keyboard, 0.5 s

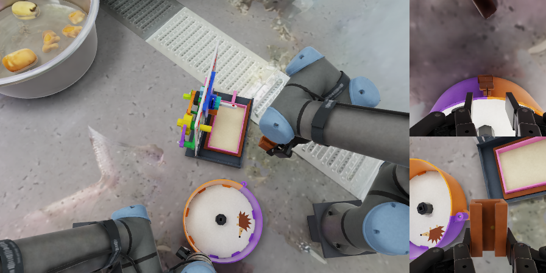R 237 729 231, -38 92 -10, 39 26 88, 37. L 7 827 -101, 0 100 0, -82 0 58, 38. Camera 973, 3 94 34, 100 -3 0

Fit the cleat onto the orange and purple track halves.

R> a37 r63 w3 i13 q25 j10 x37 L> x1
